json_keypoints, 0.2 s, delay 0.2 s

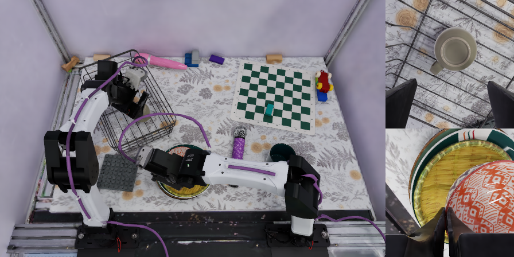R 159 93 120, 36 33 -87, 89 -40 21, 4. L 426 252 120, 47 -34 -81, -59 -81 -1, 85. Camera -161 46 979, 50 -1 -87, -1 -100 1
{"right": {"points": [116.3, 52.8, 224.5, 148.2, 97.5, 117.0, 170.0, 87.7, 122.2]}, "left": {"points": [369.5, 293.4, 217.3, 395.3, 210.1, 119.6, 457.4, 294.5, 120.2]}}

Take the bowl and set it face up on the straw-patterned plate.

{"right": {"points": [114.8, 47.5, 222.2, 148.4, 86.1, 113.2, 166.3, 78.7, 117.9]}, "left": {"points": [368.6, 293.6, 212.0, 390.8, 210.3, 113.3, 454.0, 294.6, 112.5]}}
